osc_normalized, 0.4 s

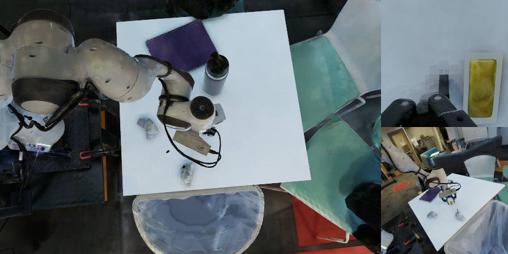R 586 -65 16, 0 -2 -100, -84 54 -1, 54. Camera 529 -256 1116, 3 18 -98, 99 -12 0

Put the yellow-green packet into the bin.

[-0.001, -0.001, -0.036, 0.000, 0.000, 0.000, -0.23]
